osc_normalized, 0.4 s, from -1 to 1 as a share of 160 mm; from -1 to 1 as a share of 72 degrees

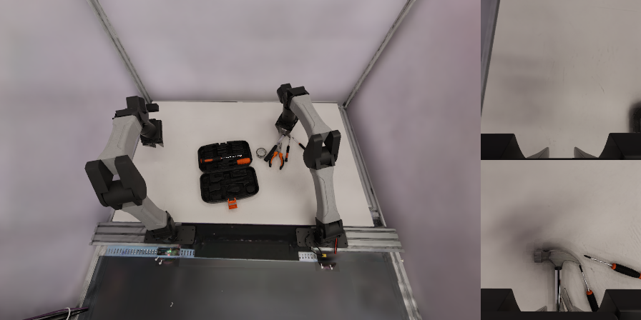R 470 -179 71, 21 -15 -97, -55 -83 1, 31. L 348 386 128, 39 6 -92, 14 -99 0, 30. Camera -123 14 843, 49 1 -87, 2 -100 0

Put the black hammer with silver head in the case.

[0.135, -0.017, -0.084, -0.001, -0.077, -0.003, 0.17, 0.000, 0.000, 0.000, 0.000, 0.000, 0.000, 0.19]
